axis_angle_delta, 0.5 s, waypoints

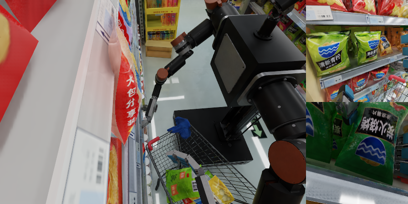R 565 -26 -370, 95 -31 -7, -32 -91 -26, 87, tips -99 -46 146, -132 -158 144, -100 -170 142, -69 -180 139. L 389 483 -137, 92 1 -38, 15 -93 33, 144, tips -105 35 147, -157 205 127, -127 222 126, -95 234 127. Camera 484 542 583, -5 -56 -83, -100 9 0

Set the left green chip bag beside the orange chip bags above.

right position: -6.4 -0.7 -0.5; rotation: -0.08 0.98 0.17 18.9; gripper: 8.4; thumb: 0.0 0.0 0.0; index: 0.0 0.0 0.0; middle: 0.0 0.0 0.0
left thumb: 0.0 0.0 0.0; middle: 0.0 0.0 0.0; ring: 0.0 0.0 0.0
